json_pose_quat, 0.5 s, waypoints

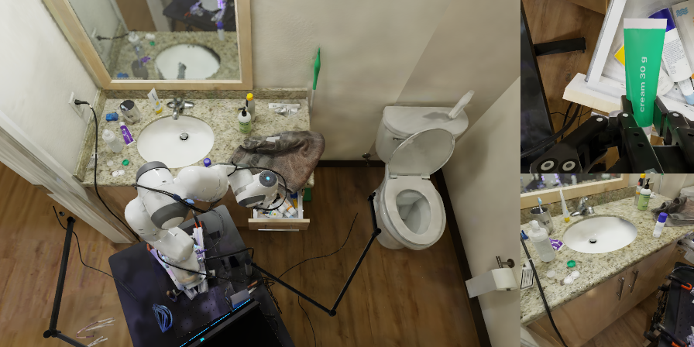R 447 16 53, 3 8 -100, 99 -15 1, 23. Camera 160 -505 1518, 21 41 -89, 89 -45 0
{"arm": {"position": [0.447, 0.016, 0.053], "rotation": [0.023, -0.758, -0.651, -0.037], "gripper": 0.023}}

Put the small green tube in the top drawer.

{"arm": {"position": [0.463, 0.067, -0.052], "rotation": [0.055, -0.848, -0.520, -0.086], "gripper": 0.000}}
